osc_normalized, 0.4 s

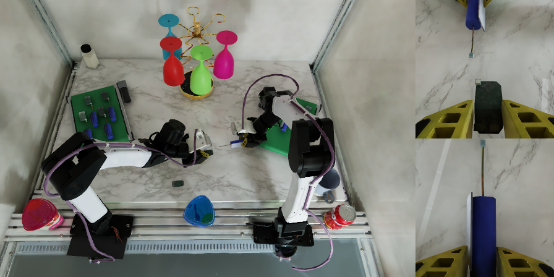R 321 -169 65, -15 48 -86, 96 29 0, 22. L 259 -27 78, 25 -77 -58, -95 -31 0, 23. Camera -175 -30 946, 49 0 -87, 4 -100 3

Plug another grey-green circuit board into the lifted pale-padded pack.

[-0.001, 0.006, 0.004, -0.003, -0.001, -0.006, 1.00, -0.005, -0.002, -0.001, 0.000, 0.000, 0.000, 1.00]
